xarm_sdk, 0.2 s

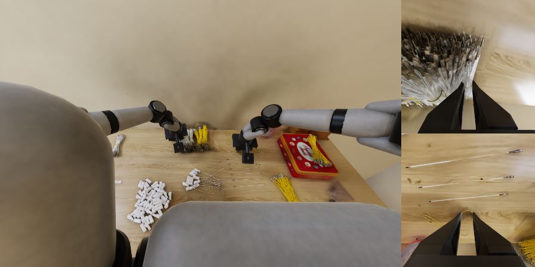R 465 -129 13, 13 -1 -99, 5 100 -1, 24. L 534 183 13, 24 6 -97, -24 97 0, 15. Base. Camera 65 61 543, 70 0 -72, 1 -100 0
right.set_servo_cartesian([465.4, -128.6, 13.4, -179.5, 7.3, 177.0])
right.set_gripper_position(223)
left.set_servo_cartesian([533.6, 183.4, 12.9, -179.9, 14.3, -165.9])
left.set_gripper_position(138)
base.move(0.0, 0.0, 0.0)

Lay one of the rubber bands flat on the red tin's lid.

right.set_servo_cartesian([462.7, -125.7, 15.8, -180.2, 6.8, 176.8])
right.set_gripper_position(169)
left.set_servo_cartesian([533.1, 197.7, 13.7, -179.8, 14.2, -163.5])
left.set_gripper_position(80)
base.move(-0.1, 0.0, 0.0)
